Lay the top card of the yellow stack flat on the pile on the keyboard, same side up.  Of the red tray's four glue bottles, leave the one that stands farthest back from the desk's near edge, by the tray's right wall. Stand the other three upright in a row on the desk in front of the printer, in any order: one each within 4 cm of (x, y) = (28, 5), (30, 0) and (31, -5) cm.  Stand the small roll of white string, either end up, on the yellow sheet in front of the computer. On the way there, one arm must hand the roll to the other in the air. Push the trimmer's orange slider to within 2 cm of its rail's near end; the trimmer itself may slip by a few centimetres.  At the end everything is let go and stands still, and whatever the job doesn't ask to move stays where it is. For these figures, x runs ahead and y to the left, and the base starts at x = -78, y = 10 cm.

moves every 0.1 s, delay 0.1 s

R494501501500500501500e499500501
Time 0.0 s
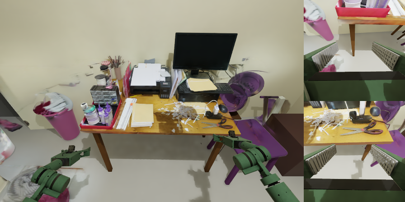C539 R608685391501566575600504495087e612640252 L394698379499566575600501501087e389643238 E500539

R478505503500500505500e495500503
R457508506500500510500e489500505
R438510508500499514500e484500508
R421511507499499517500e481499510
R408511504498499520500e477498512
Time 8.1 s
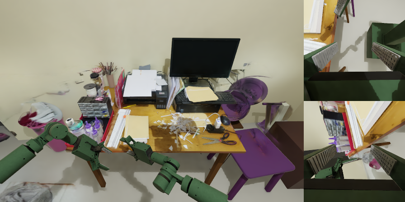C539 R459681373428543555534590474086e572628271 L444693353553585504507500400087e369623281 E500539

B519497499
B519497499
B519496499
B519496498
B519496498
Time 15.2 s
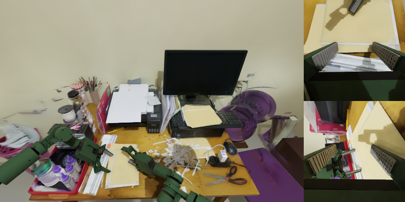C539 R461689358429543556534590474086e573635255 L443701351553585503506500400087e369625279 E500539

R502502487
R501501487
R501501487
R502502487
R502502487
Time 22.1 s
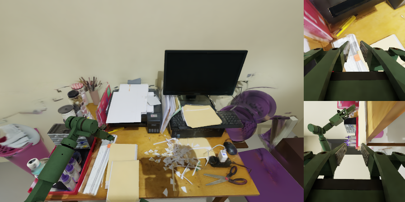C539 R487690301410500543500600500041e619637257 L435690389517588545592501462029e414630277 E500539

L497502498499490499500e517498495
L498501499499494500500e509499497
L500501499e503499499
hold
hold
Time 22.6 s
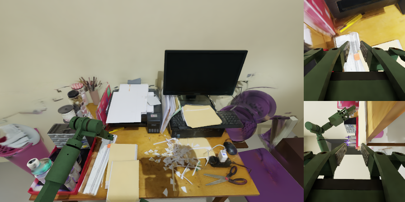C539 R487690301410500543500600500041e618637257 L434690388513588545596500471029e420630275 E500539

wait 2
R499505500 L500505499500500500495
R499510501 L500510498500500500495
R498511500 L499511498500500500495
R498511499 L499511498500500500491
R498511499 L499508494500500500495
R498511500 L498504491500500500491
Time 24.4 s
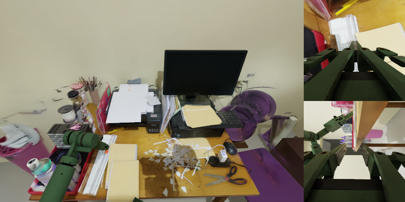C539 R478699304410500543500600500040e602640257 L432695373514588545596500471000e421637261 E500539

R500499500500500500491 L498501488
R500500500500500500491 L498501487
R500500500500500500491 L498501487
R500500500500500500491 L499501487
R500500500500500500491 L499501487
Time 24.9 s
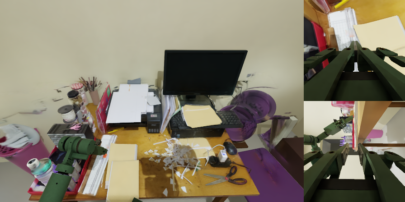C539 R478699304410500543500600500023e602640257 L431696366514588545596500471000e421639255 E500539

R500500500500500500491 L499501487
R500500500500500500492 L499500487
R500500500500500500493 L499500487
R500500500500500500494 L499501487e495504489
R500500500500500500495 L499501487e494504489
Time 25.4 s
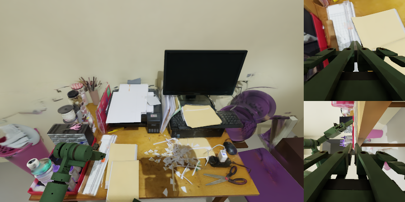C539 R478699304410500543500600500004e602640257 L431695360514588545596500471000e421641248 E500539

L499501487
L498501487
L498501487
L499500487
R500500500500500500505 L499500487
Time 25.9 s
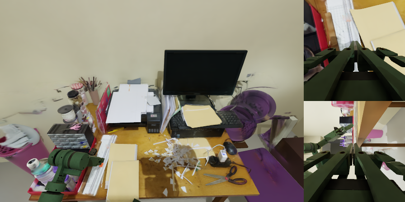C539 R478699304410500543500600500001e602640257 L430696353514588545596500471000e420642242 E500539

L499501487
L499501487
L499501487
L499501487
L499501487
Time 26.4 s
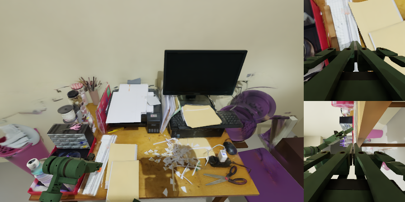C539 R478699304410500543500600500001e602640257 L429696346514588545596500471000e421643236 E500539

L498501487
L498500487
L499500487
L499501487
L499501487e495501488
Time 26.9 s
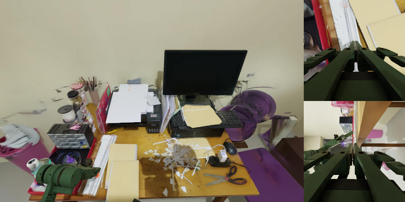C539 R478699304410500543500600500001e602640257 L428696339514588545596500471000e420643228 E500539

L499501487e495501488
L498501487
L498501487
L499501487
L499500487
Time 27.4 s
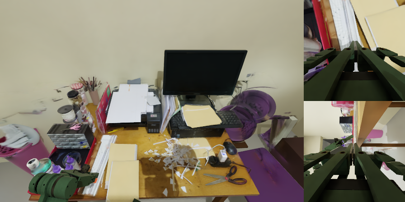C539 R478699304410500543500600500001e602640257 L427696332514588545596500471000e419642221 E500539

L499500487
L499501487
L498501487
L498501487
L499501487
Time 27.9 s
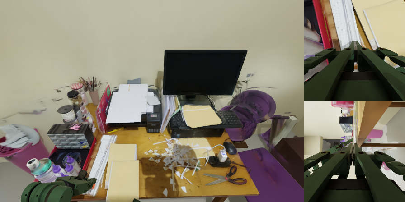C539 R478699304410500543500600500001e603640257 L427696325514588545596500471000e419641215 E500539

L499500487
L499500492
R500497500 L501495499500500500513
R500493500 L502490502500500500513
R500489500 L502488503500500500525
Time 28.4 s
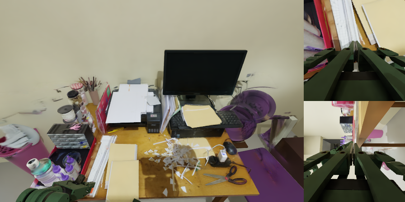C539 R478697304410500543500600500001e604639258 L427694322514588545596500471008e420640212 E500539

R501488501 L502487503500500500517
R501488501 L502487503500500500523
R501487500 L502487503500500500516
R500487500 L503487503501501500524
R500487500 L503488503501501500516
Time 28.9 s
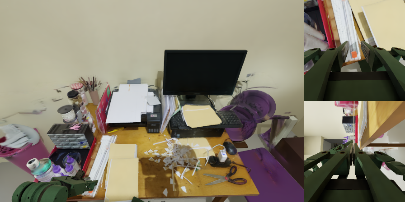C539 R478690304410500543500600500001e610638259 L428687323514588545596500471040e422641216 E500539

R501493501 L501494502500500500511
L500498501
hold
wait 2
L500499502e498501504
L499494507500503500500e493505515
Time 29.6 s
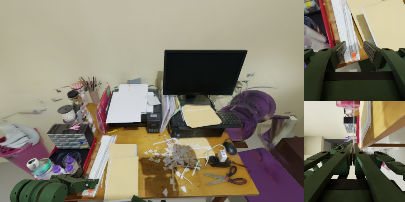C539 R478689304410500543500600500001e612638259 L428685324514588545596500471049e421642221 E500539

L497487514499507499500e486508531
L495479521500510499500e480508545
L491469526501511500500e476506554
L487461526501513501500e473501563
L483452526503514502500e471494566
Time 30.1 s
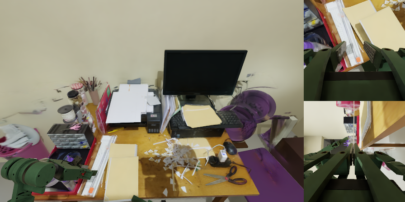C539 R478689304410500543500600500001e612638259 L425672333523589539588498452049e411643243 E500539

L479446523504515503500e470487566
L477445518504515504500e472480563
L476446514505512505500e475476555
L478452510505510504500e478476544
L482464505504508504500e484480532
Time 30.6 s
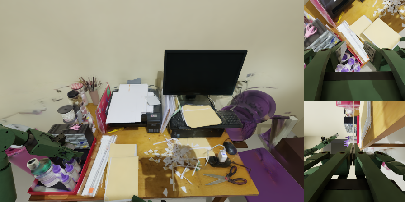C539 R478689304410500543500600500001e612638259 L414647340527588538574506433049e399636271 E500539

L489478503503505503500e491487518
L496492502e497495507
hold
hold
hold
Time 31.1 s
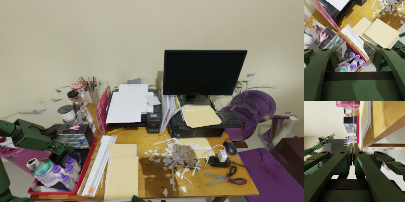C539 R478689304410500543500600500001e612638259 L410639341527588539569511428049e393631278 E500539

hold
L493504499499498500500e496501498
L475514498496493500500e486504492
L452524494493487499500e473506485
L435529489491482499500e464507478
L425528486491480500500e461505475
L422523482493479500500e461502474
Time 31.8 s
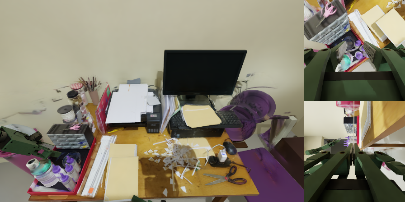C539 R478689304410500543500600500001e612638259 L383651337518592534585502448049e381633271 E500539

L429516482495481500500e465500474
L443509485497485500500e473498480
L466504490499491500500e485499488
L488502495500497500500e495500495
L498501499
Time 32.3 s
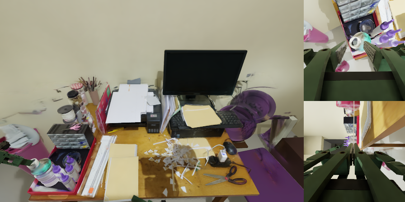C539 R478689304410500543500600500001e613638259 L358656331511594533595500469049e368632262 E500539

hold
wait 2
R499497501e500501498
R497489504501502502500e500502495
R497479509501504505500e498504490
R497471514501506506500e499505485
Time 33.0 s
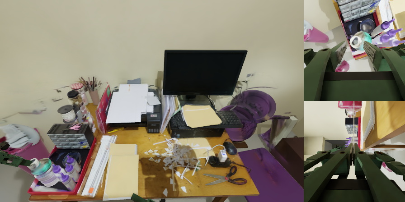C539 R478683307411496546496600501001e612639256 L358656331511594533595500469049e368633262 E500539

R501464521502509507500e499506480
R507460526503510508500e499507476
R515460531503512508500e499506473
R525463536503514507500e499506470
R536466540503516505500e499505468
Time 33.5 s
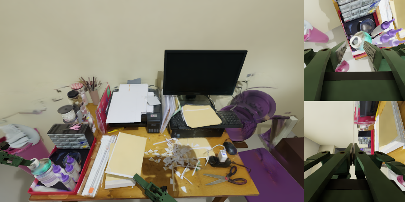C539 R482664321422482561484598508001e612641245 L358656331511594533595500469049e368633262 E500539

R544473540503517503500e499504467
R553480539502517502500e498502467
R558487534502517501500e498501467
R561493530502517499500e497500468
R560499524501516497500e498498471
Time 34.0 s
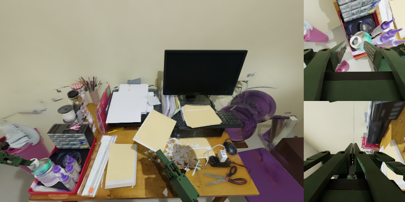C539 R514651343449476583485597520001e611643226 L358656331511594533595500469049e368633262 E500539

R556502518500514497500e499498474
R548504512500511497500e499497479
R536504508500509497500e499498485
R520503504500505498500e499499491
R507501501e500499496
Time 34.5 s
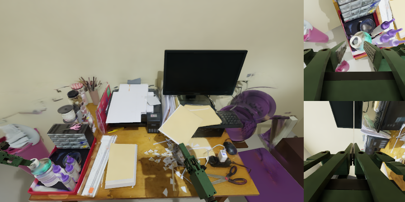C539 R536652350464477591494597522001e610642216 L358656331511594533595500469049e368633262 E500539

hold
hold
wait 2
R502499504499502500500e495500498
R510495517499506500500e482501496
R521493529498511500500e466501495
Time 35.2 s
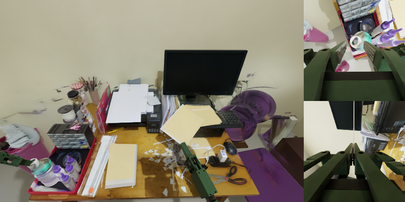C539 R539651353468478592496598521001e604641215 L358656331511594533595500469049e368633262 E500539

R531497534495515499500e455499492
R537506532493516500500e448496492
R538518524490515501500e446492492
R532526513488513501500e451489492
R525527504490510501500e462489494
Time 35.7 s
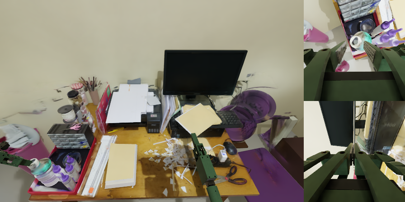C539 R556657367493492599501600508001e584640211 L358656331511594533595500469049e368633262 E500539

R513519500494506501500e477492497
R504507499497502501500e491497499
hold
hold
hold
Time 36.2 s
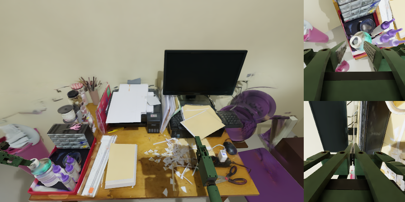C539 R561663367500500600500600500001e574637210 L358656331511594533595500469049e368633261 E500539

hold
R500501506 L501504501500500500516
R500501512 L502509502500500500516
R500500513 L502511502499500500512
R500501513 L502511502
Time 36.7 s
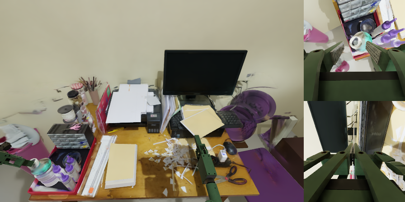C539 R561663371500500600500600500001e574638213 L358659332511594532595500469063e369634260 E500539

R500501513 L502511502
R500501513 L502511502
R500501513 L503511502
R500500513 L503511502
R500500513 L502510502500500500495
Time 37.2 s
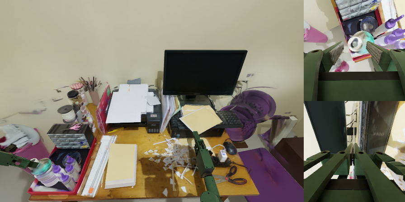C539 R561664378500500600500600500001e573639220 L360664333511594532595500469063e370635257 E500539

R500501513 L501510503500500500495
R499501512 L501506501500500500495
R500500512 L500501499500500500491
R500502510 L500500500500500500491
R500504508 L500500500500500500491
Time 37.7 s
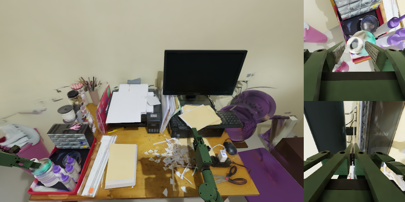C539 R560665384500500600500600500001e573640226 L360667334511594533595500469049e371636256 E500539

R500505506 L500500500500500500491
R500506504 L500500500500500500491
R500505502500500500533 L500500500500500500491
R500503501500500500533 L500501500500500500491
R499501500500500500524 L500500500500500500495
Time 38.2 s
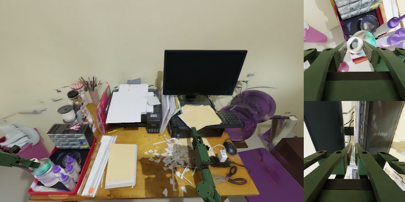C539 R561668386500500600500600500028e575640229 L360667334511594533595500469042e371636256 E500539

R499500500500500500506 L500500500500500500495
R500500495 L500500500500500500495
R500500489 L500500500500500500505
R500500487
R500500488
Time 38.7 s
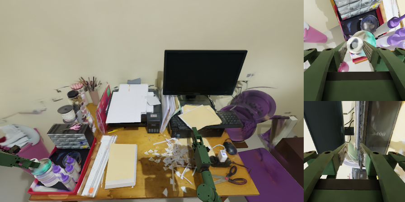C539 R561667383500500600500600500033e575640227 L360667334511594533595500469042e371636256 E500539

R500500493
R500500494 L500498500
R500499492 L500495500
R500500492 L500495500
R499496494500500500511 L500492501
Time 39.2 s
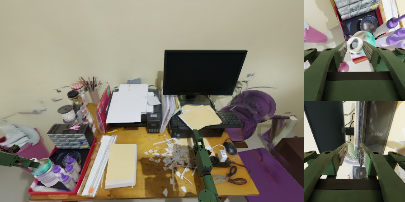C539 R561667378500500600500600500033e574639222 L360665334511594532595500468042e371635257 E500539

R499492496500500500511 L500489501
R500491496500500500519 L500488501
R501491496500500500513 L500488500
R501491496500500500519 L500488501
R500491496500500500513 L500488501
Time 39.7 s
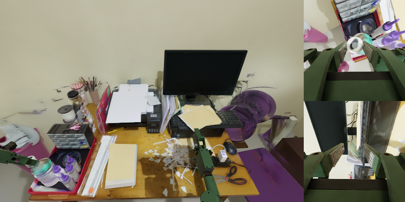C539 R561662376500500600500600500057e572638218 L360659334511594532595500469042e369634261 E500539

R500495498500500500509 L500493501
R500500499 L499499501
L500500500
hold
hold
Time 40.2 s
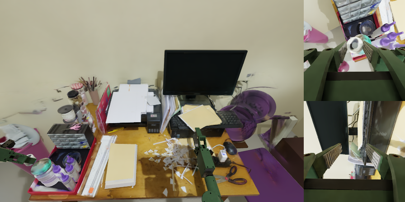C539 R561661376500500600500600500065e571638217 L360657334511594533595500469042e368633263 E500539

hold
L502500502e499500500
L507499507501504499500e498499500
L515498512503509498500e495498501
L524497517504513497500e493497500
L533497520504516496500e491495502
L541496521505518495500e489494502
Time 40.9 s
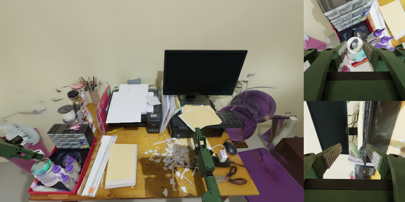C539 R560661376500500600500600500065e571638217 L371656342522591535587498451042e365631263 E500539

L549495519506520493500e487493501
L557493515505521491500e486492502
L562493508504522490500e485491503
L565491502504522487500e484490502
L566488495503520485500e483489502
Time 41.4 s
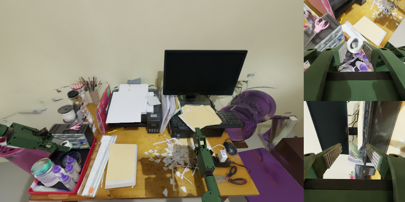C539 R560661376500500600500600500065e571638217 L405652349553580528558489420042e358626265 E500539

L565486489502518484500e484489502
L562483484500516482500e484488502
L557480482498513481500e483486503
L551478483496510481500e484486503
L543477485495507481500e485486503
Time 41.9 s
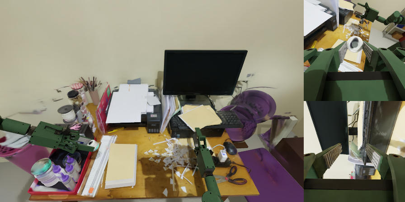C539 R560661376500500600500600500065e571638217 L439640341584554508527473408042e349619265 E500539

L536476489494503482500e485486501
L528477494492500483500e486486501
L521479498492498484500e488487501
L515483505492496486500e489488501
L509487510491494488500e490488502
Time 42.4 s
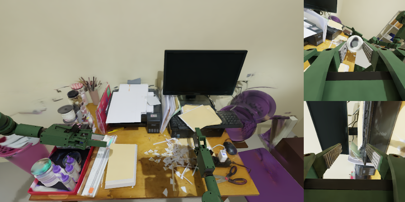C539 R560661376500500600500600500065e571638217 L453628339596527504516455412042e342613266 E500539

L505491513492493490500e491489501
L501495515493493492500e493491501
L498498515493493494500e494492501
L497500513494494496500e495493500
L498501509496496497500e497495500
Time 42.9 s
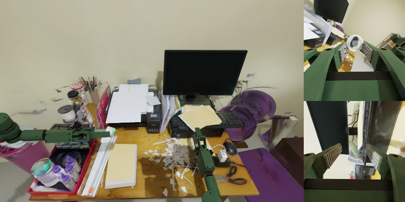C539 R560661376500500600500600500065e571638217 L455625347598512515519439423042e338607267 E500539

L499501505498498498500e498498500
Le499499500
hold
hold
hold
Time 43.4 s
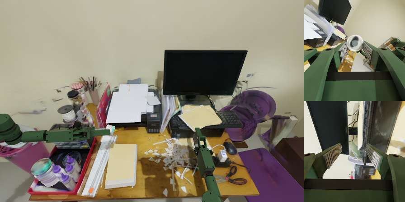C539 R560661376500500600500600500065e572638218 L454625348598510517520437425042e337606267 E500539

hold
R494497503500498503500e502501502
R475489510501493509500e505504509
R451478517501486515500e509506517
R429469517500479520500e512507524
R414460511499473523500e515507529
R401455498496468523500e517507534
